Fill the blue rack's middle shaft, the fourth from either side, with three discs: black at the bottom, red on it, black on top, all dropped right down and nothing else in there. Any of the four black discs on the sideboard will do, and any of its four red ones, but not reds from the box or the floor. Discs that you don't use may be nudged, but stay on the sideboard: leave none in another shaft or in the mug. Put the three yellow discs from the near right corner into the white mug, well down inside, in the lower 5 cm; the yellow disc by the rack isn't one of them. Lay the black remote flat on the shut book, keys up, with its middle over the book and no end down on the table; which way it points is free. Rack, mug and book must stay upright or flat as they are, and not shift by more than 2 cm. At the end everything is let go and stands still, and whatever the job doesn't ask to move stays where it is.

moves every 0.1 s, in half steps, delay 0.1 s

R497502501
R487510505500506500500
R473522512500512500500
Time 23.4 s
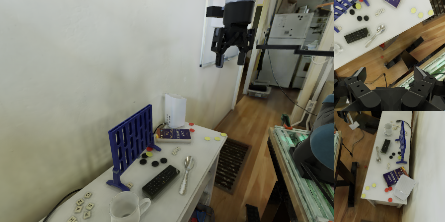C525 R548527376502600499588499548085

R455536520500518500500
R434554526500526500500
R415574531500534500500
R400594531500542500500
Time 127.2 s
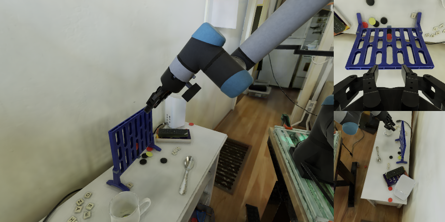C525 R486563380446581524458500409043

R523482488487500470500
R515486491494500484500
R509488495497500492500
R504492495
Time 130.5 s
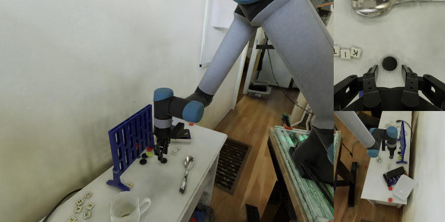C525 R496629395500600500459500409043

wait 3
R498500499
R498502499
R498504499
R500506500
R500508500
R501508498
R501508498
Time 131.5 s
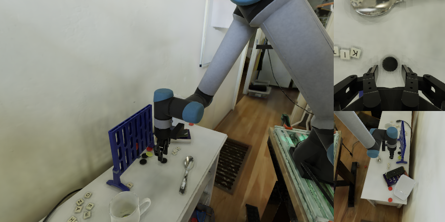C525 R496630395500600500459500409043

R501508498
R501510498
R501508498
R501508498
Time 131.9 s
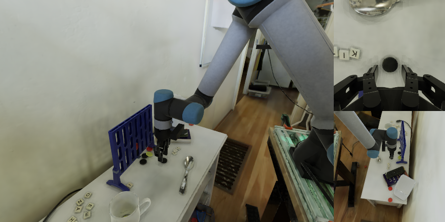C525 R496631395500600500459500409043

R500508500
R500510500
R500508500
R500508500
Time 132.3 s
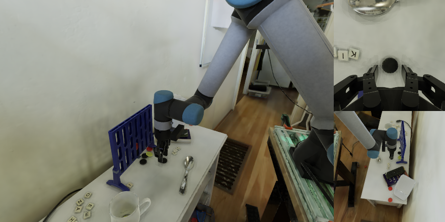C525 R496632395500600500459500409043

R501508498
R501508498
R501508498
R501510498
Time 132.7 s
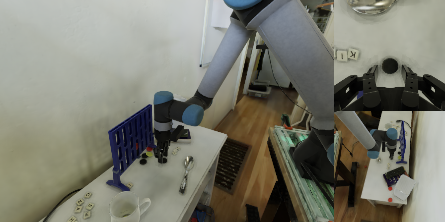C525 R496633395500600500459500409043

R500510500
R500508500
R500506500
hold
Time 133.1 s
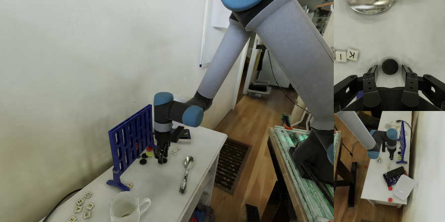C525 R496634395500600500459500409043

hold
hold
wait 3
R500498500501500498460
R500496500501500498460
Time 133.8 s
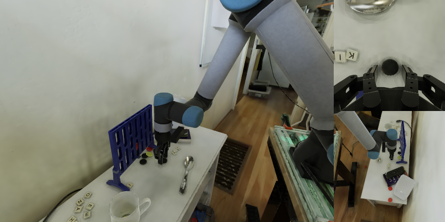C525 R496634395500600500459500409043

R500496500500500500460
R500494500
R500456500500500500471
R500418500500500500471
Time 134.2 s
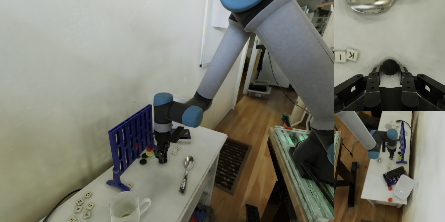C525 R496634395500600500459500409029

R493396495507500514471
R487388490512500527490
R480392485519500543490
R475398483524500551490
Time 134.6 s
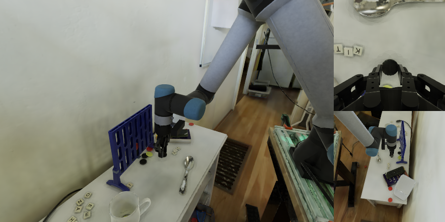C525 R495622395494600503459500409029

R473402482526500557490
R472406479527500559490
R472406479528500562490
R472406479528500562490
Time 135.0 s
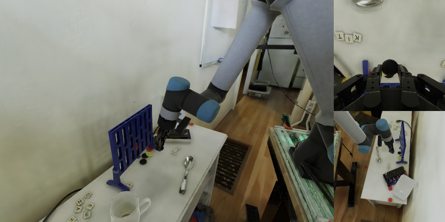C525 R492612393471595513459500409029

R472406479528500562490
R474404478528500562490
R474404478528500562490
R475408476526500561490
